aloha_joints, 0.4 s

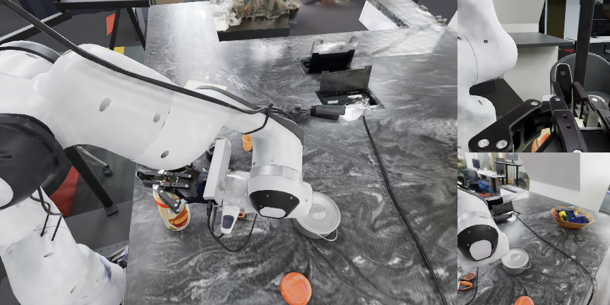R joints 22 8 -31 -127 26 47 14, 225 79 195, -88 47 -1, 47 88 0, 16. Camera 284 -285 697, 21 59 -78, 94 -33 0
[0.384, 0.141, -0.550, -2.211, 0.460, 0.813, 0.241, 0.18]

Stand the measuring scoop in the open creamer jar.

[0.381, 0.144, -0.547, -2.200, 0.459, 0.806, 0.243, 0.00]
